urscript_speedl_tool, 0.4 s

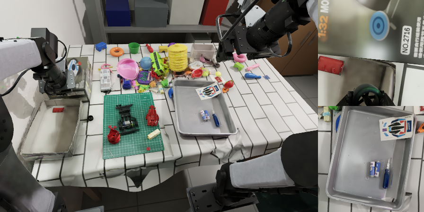R 229 256 401, -8 88 48, 98 -1 19, 94. L -308 465 432, -13 92 36, 95 1 31, 22. Camera 578, 6 77 64, 100 -7 0

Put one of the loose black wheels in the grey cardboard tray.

speedl(in_tool([0.000, 0.000, 0.000, 0.00, 0.00, 0.00]), a=5) # right
rq_move(0) # right
speedl(in_tool([-0.098, -0.092, 0.096, 0.00, 0.01, 0.03]), a=5) # left
rq_move(225) # left
